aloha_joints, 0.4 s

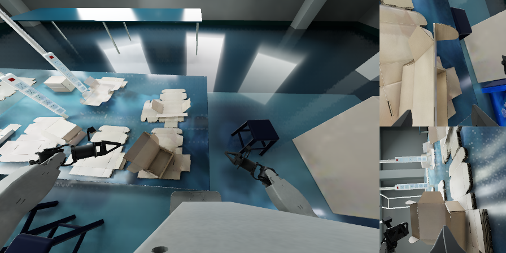R joints 34 -37 4 119 -110 -31 3, 366 -158 149, 61 77 -18, -11 -14 -98, 0. L joints -54 57 39 -113 81 49 38, 371 425 258, 44 -76 -47, -28 -62 73, 49. Torso joints -265. Base. Camera 161 61 762, 54 0 -84, 0 -100 0
[-0.935, 0.988, 0.681, -1.970, 1.421, 0.862, 0.657, 0.55, 0.602, -0.637, 0.063, 2.083, -1.921, -0.549, 0.055, 0.00, -0.265, 0.000, 0.000, 0.000]

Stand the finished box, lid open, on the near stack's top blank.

done
